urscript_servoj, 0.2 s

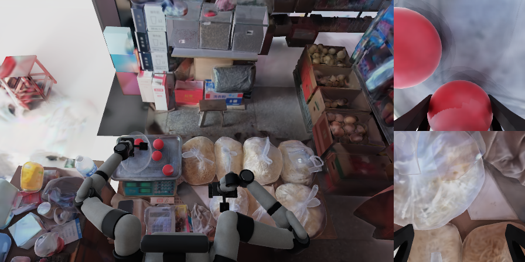R joints -3 74 -6 -142 -25 -51 -92, 307 -188 175, 2 -2 -100, -1 100 -2, 89. L joints -47 46 -49 -79 -23 24 -58, 574 320 141, 29 10 -95, -95 -6 -30, 52. Camera -122 -46 1345, 57 -1 -82, 1 -100 2
servoj([-0.0606, 1.2939, -0.0977, -2.4852, -0.4292, -0.8953, -1.6090]) # right
rq_move(2) # right
servoj([-0.8215, 0.7950, -0.8543, -1.3804, -0.3942, 0.4243, -1.0115]) # left
rq_move(109) # left

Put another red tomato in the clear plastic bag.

servoj([-0.8212, 0.7889, -0.8503, -1.3736, -0.4046, 0.4218, -0.9993]) # left
rq_move(111) # left
